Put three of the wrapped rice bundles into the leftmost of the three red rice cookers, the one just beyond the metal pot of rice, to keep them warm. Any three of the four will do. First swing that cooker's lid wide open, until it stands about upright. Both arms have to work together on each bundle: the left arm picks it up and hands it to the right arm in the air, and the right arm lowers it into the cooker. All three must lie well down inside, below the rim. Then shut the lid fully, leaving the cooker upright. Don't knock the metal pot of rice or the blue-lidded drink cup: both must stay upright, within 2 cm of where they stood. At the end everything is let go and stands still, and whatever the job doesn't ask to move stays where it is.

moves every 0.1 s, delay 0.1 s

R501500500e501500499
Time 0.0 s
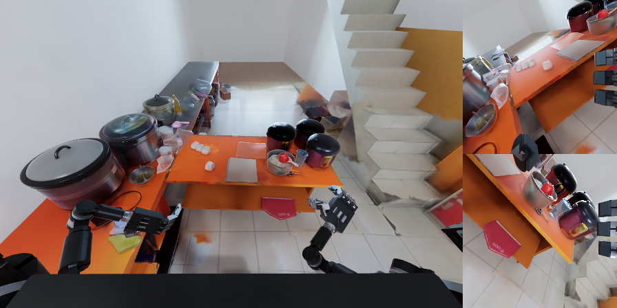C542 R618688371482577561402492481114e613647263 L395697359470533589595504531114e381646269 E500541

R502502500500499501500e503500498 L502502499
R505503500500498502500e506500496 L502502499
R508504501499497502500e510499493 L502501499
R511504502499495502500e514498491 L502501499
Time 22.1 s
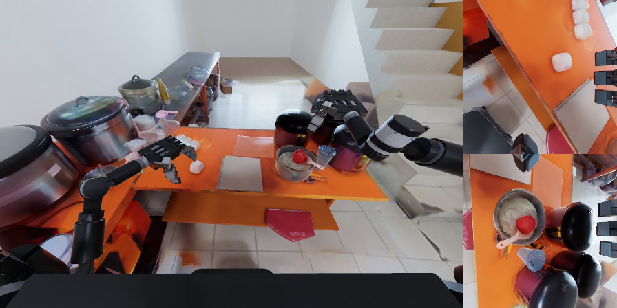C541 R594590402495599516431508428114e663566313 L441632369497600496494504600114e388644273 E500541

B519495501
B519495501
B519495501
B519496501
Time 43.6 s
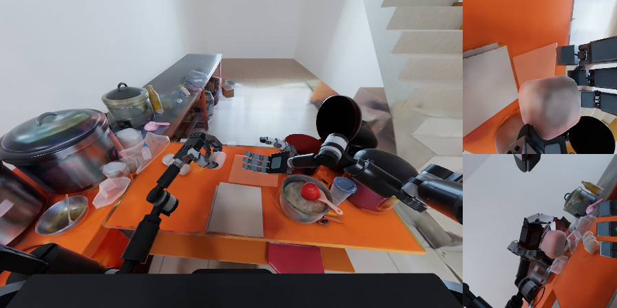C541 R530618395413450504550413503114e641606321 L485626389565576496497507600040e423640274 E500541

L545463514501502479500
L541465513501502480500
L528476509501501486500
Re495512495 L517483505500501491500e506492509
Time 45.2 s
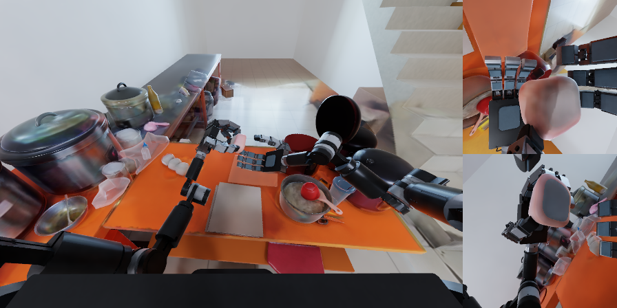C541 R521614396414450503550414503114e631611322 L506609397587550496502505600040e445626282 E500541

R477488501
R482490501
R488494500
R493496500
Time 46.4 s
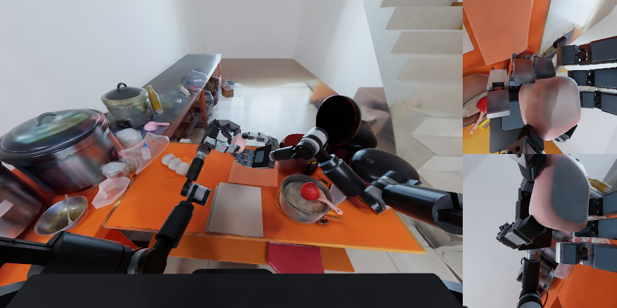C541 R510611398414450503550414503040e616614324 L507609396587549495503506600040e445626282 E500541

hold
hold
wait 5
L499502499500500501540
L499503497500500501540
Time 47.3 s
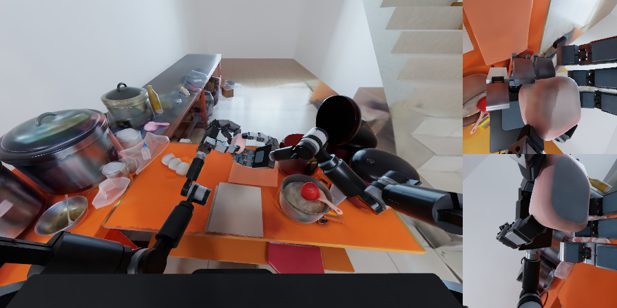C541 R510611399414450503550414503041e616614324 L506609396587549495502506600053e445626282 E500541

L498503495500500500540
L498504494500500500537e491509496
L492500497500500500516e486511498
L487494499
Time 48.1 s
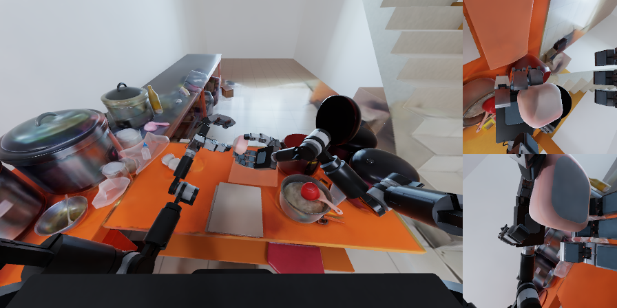C541 R513613398413451501549413503041e619614323 L493607396585552494503505600114e431634283 E500541

R539499511505492486500 L449526516502503518500e426515528
R540493514507489482500 L451534519502503521500
R542487518509487480500 L449538520502504522500
R542483520510485478500 L447541521503504523500
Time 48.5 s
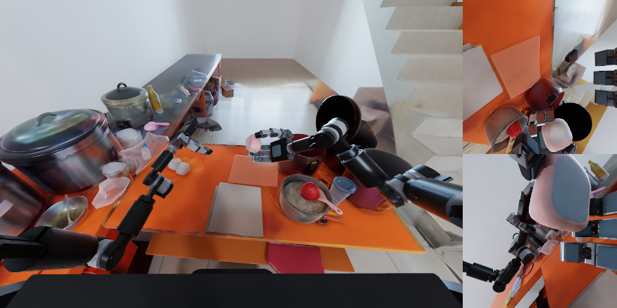C541 R529612402405475482526403500041e631605326 L472618402568573492507504600114e402639294 E500541

R543481521510485477500 L447540521503505523500
R542480521510485477500 L447539521502505523500
R542482521510485477500 L449537521502504522500
R542484520510486478500 L451535519502504520500e481479522
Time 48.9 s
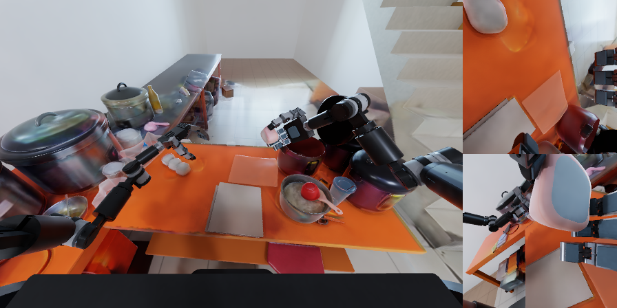C541 R548606411411514457491401486041e635590332 L450636411539592491513504599114e381631305 E500541

R544495520509487479500 L450536519502504521500e487477524
R546505521509487480500 L449538520502505522500
R548516520508488483500 L456532518502504518500
R549524519507490484500 L465525514501503515500
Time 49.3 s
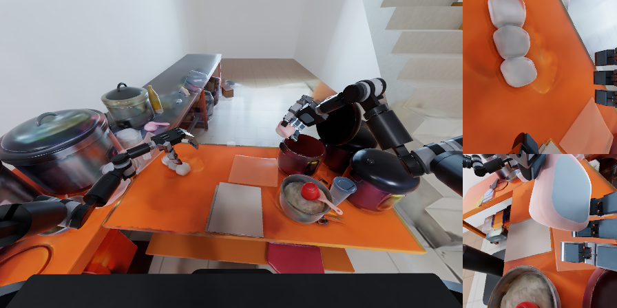C541 R568606419432547444465412468041e636581334 L429653419507599493517506598114e375621316 E500541

R551529520507490484500 L476517509500502510500
R553532520507489484500 L485510506501501506500
R546534518506490486500 L493505503500501503500
R539537515505492488500
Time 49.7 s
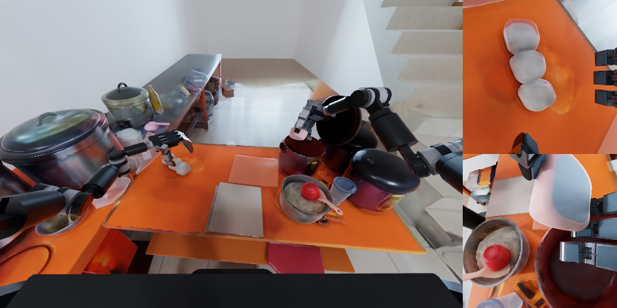C541 R590619428457568440452427451041e638581333 L419659423493600494519507598114e374614321 E500541

R526541510504495492500
R514544505502497496500
R507545501
R501542500
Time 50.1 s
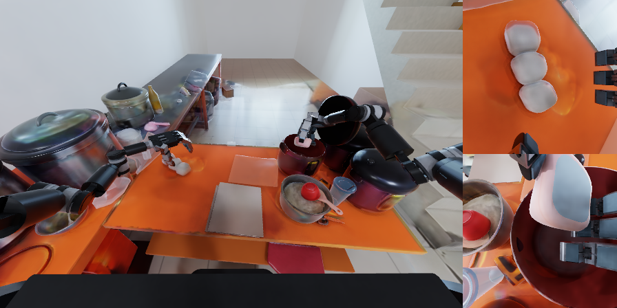C541 R601637432469575441448435444041e639587331 L419659423492600494519508598114e375613322 E500541

R500538499
R499535499
R499532500
R499530500
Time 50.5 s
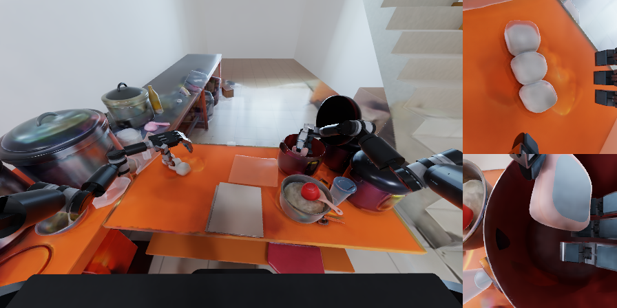C541 R601653432470575441448435444041e637593330 L419659423492599494519508598114e375613322 E500541

R499526500
R499524499
R500517499
R500510500
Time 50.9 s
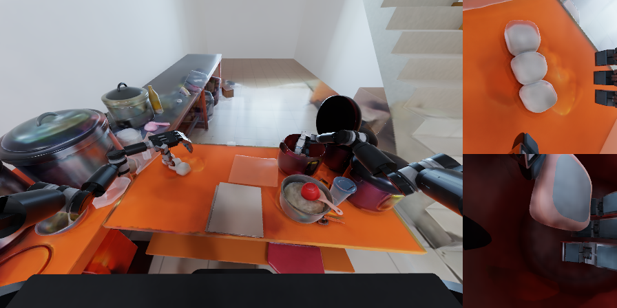C541 R601664431470575441448435445041e634597329 L419659423492599494519508598114e375613322 E500541

R500505501
R499501500
hold
hold
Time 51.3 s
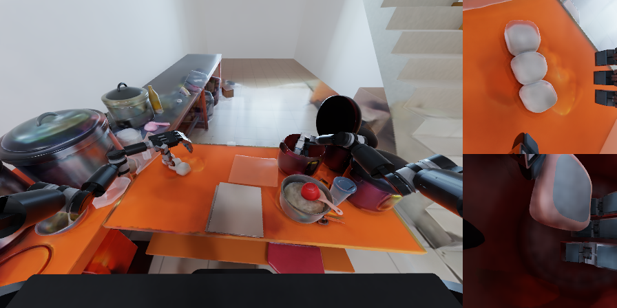C541 R601665432469575441448435445041e633598329 L419659423492599494519508598114e375613322 E500541

R500502500
R500503500
R501503500
R500503500
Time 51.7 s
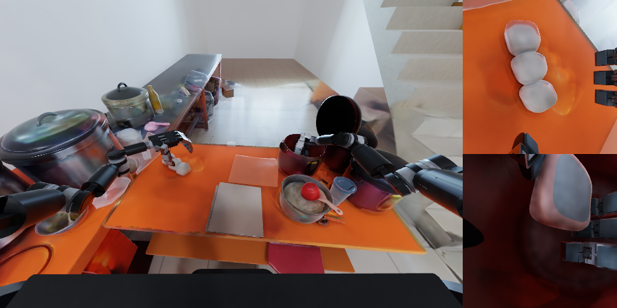C541 R601666431470575441448435444041e633598329 L419659423492599494519508598114e375613322 E500541

R499502500
R499502500
R499503501
R500503501
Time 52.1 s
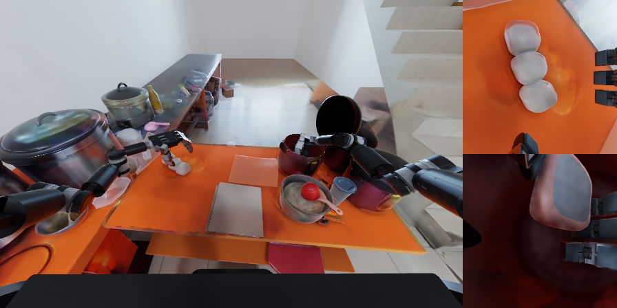C541 R601667432470575441448435444041e633598329 L419659423492599494519508598114e375613322 E500541

R500503500
R500503500
R499503500
R500503500
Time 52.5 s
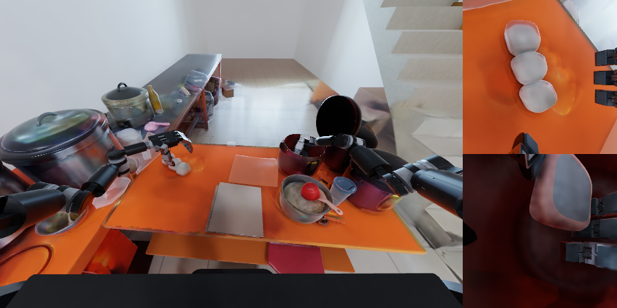C541 R601668432470575441448435444041e632598330 L419659423492599494519508598114e375613322 E500541

R500503500
R499502501
R500503500
R500503500
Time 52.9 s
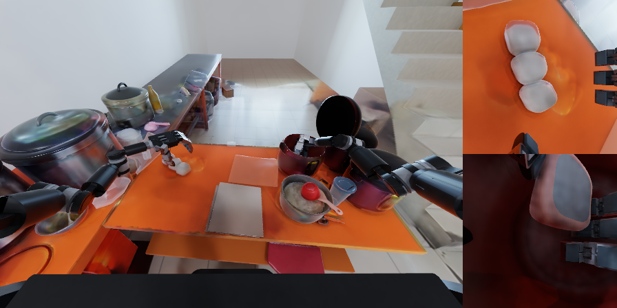C541 R601669432470575441448435444041e631599330 L419659423492599494519508598114e375613322 E500541

R500503500
R499503500
R499503500
R500503501
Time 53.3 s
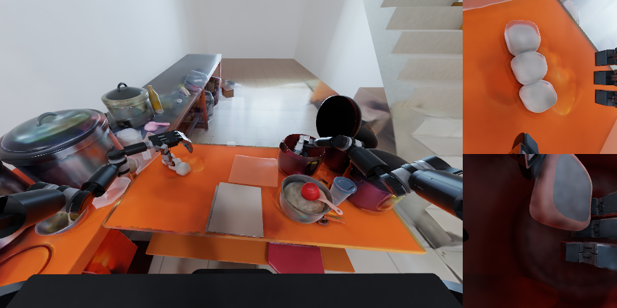C541 R601670432470575441448435444041e630599330 L419659423492599494519508598114e375613322 E500541

R500503501
R499503500
R500502500501501501500
R499502500
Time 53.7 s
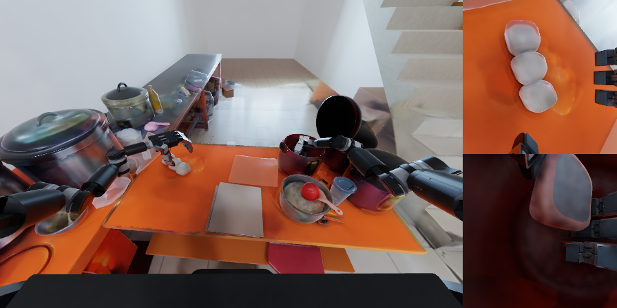C541 R600671432469575441448435444041e629599330 L419659423492599494519508598114e375613322 E500541

R500502500
R501501500
R500500500
hold
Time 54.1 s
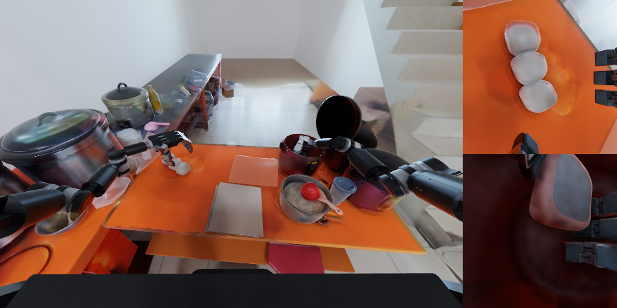C541 R600671432468575442449435444041e630600330 L419659423492599494519508598114e375613322 E500541

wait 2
R500498500500500500528
R500495500500500500528
R500493498500500500523
R501491497500500500515
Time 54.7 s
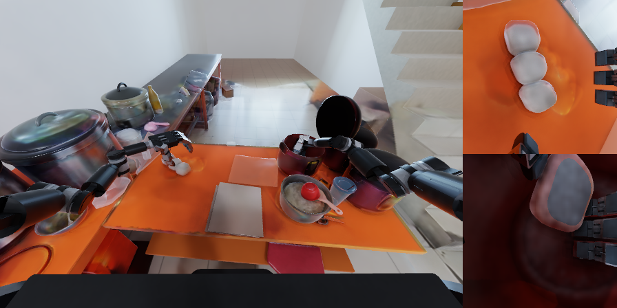C541 R600670432468575442449435444071e631599329 L419659423492599494519508598114e375613322 E500541

R502490499500500500505
R501490500
R500482499
R500473500
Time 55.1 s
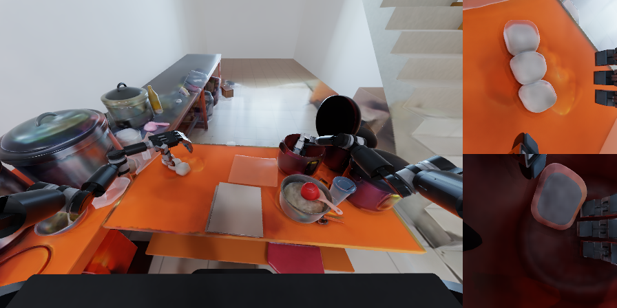C541 R600665432467575442449434444082e634598329 L419659423492599494519508598114e375613322 E500541

R501463500
R501454500
R501446501
R501439502
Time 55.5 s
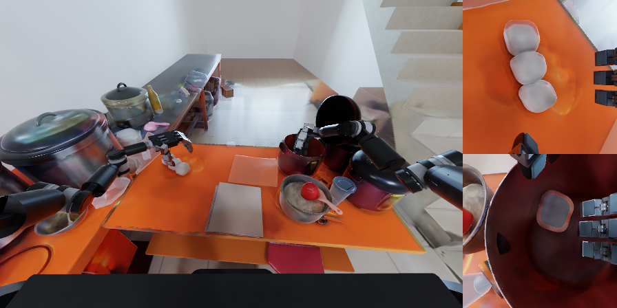C541 R599647432467575442449434444082e638592330 L419659423492599494519508598114e375613322 E500541

R493440498499502502534
R486442494498503505534
R473451487496506509509
R461459481495509512500
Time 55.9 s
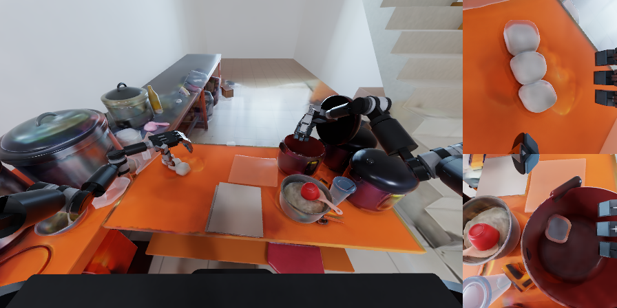C541 R595622430460571442450430449114e640583332 L419659423492599494519508598114e375613322 E500541

R454466475494509514500
R449469472493510516500
R449473472492511517500
R451477473492511517500
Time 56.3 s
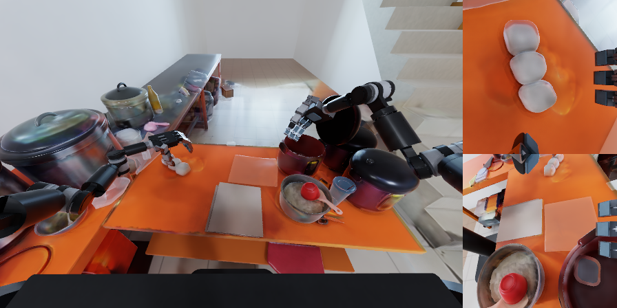C541 R574606419436552444462415464114e640582332 L419659423492599494519508598114e375613322 E500541

R456488476491512518500e501505498
R460497478491513520500e504511495
R465509480491514521500
R470519483490515522500
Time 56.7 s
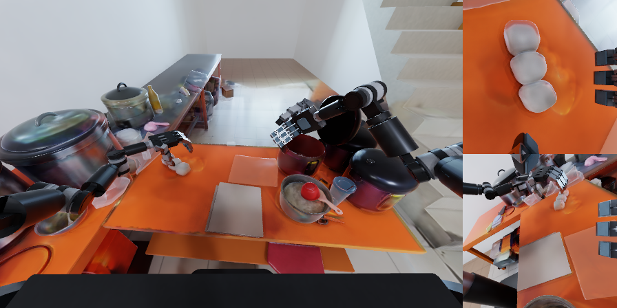C541 R554601409413522455485403482114e640586331 L419659423492599494519508598114e375613322 E500541

R471522483490515522500
R471523482490515522500
R471522483490515523500
R471522483490515523500
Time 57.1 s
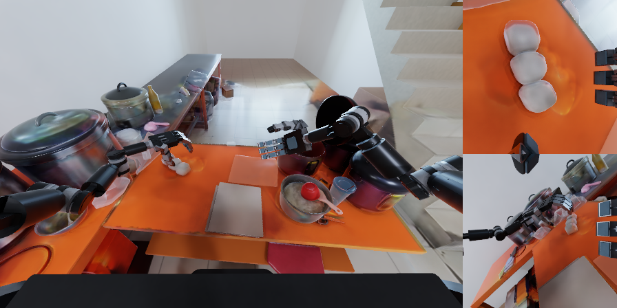C541 R542610402404483478518402497114e642598325 L419659423492599494519508598114e375613322 E500541

R474520484491513520500
R476517486492511517500
R484512491495507512500
R490508494497504507500
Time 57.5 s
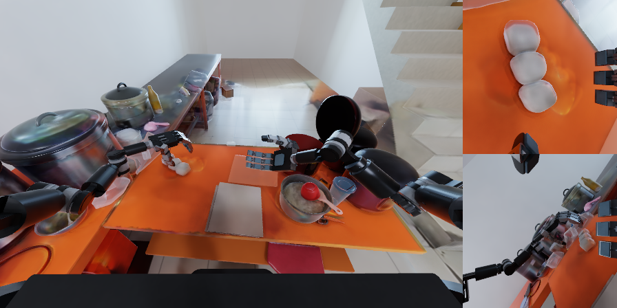C541 R531617396411454500546411503114e639610319 L419659423492599494519508598114e375613322 E500541

R496504498498503503500
R498501499
hold
hold
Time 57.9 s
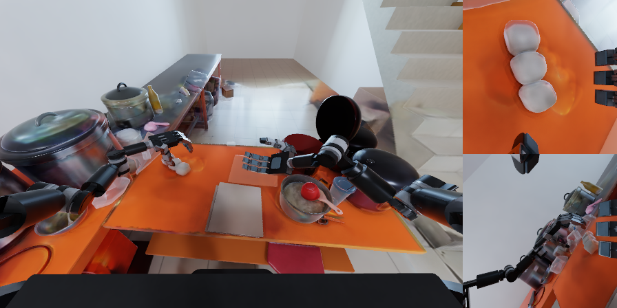C541 R530618396413450504550413503114e637613318 L419659423492599494519508598114e375613322 E500541

hold
Re501502501 L500503500e500504499
Re500504502 L500507500e500507499
Re500506503 L500508500e499510499
Re500506502 L500508500e499510499
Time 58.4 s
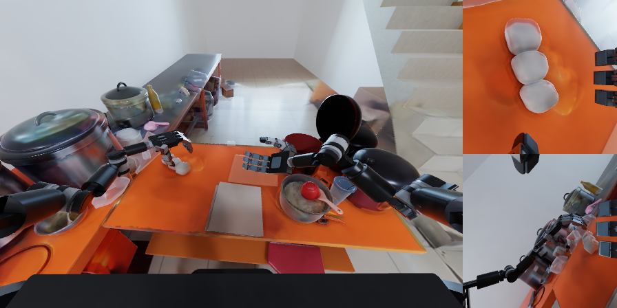C541 R530617396413450504550413503114e637613319 L419660423492599493519508598114e375613322 E500541

Re500505503 L501507500e498510499
Re500505503 L500509500e499509499
R501497500e500504504 L500507500e499510499
R500498500e500505503 L499508500e500510499
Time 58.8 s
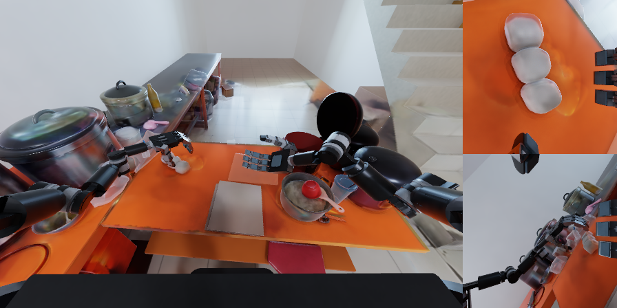C541 R529613396413450504550413503114e635610319 L418659424492599493520508598114e374612323 E500541

R500498500e500504504 L500506500e499510499
R500498500e499505503 L500509500e499509499
R500497499e499504504 L501507500e499509499
R500498499e499504503 L500508501e499509499
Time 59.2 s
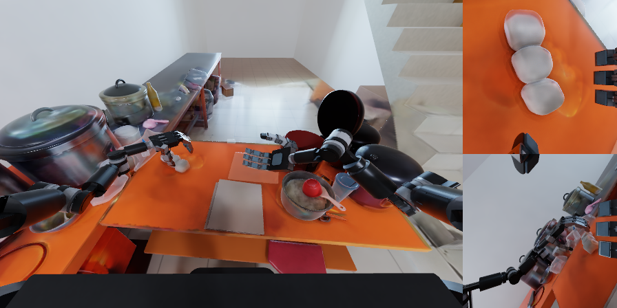C542 R534609390413450504550413503114e640608315 L423658418492599493520508598114e379611317 E500541

R500497500e499504504 L500507500e499510499
R500498500e499505503 L499508500e500510499
R500497500e499503504 L500508500e499509499
R500497500e499504503 L500509500e499509499
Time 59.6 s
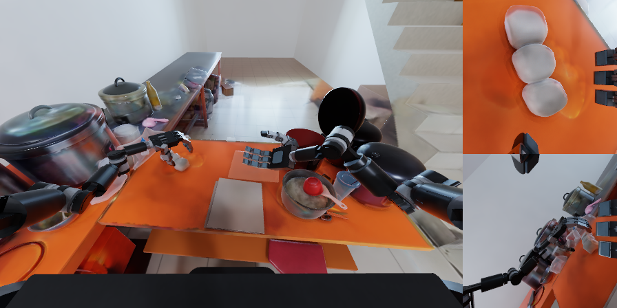C541 R531609392413450505550413503114e637610317 L421660421492599493520508598114e376613320 E500541

R500497500e499503504 L501507500e499510498
R500497500e499504503 L500508500e499509499
R500497500e499503504 L500507500e498510498
Re499504503 L500508500e499510499
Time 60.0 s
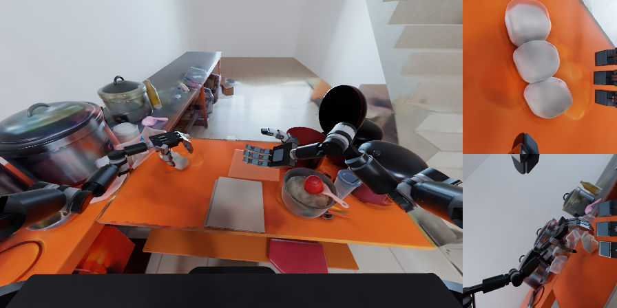C541 R530605392413450505550413503114e635608318 L419660420492599493520508598114e374613320 E500541

R500497500e499504503 L500508500e500508499
R500496500e499503503 L500508500e499509499
R500498500e499504503 L500508500e500509499
R500497499e499502503 L501505500e499508498
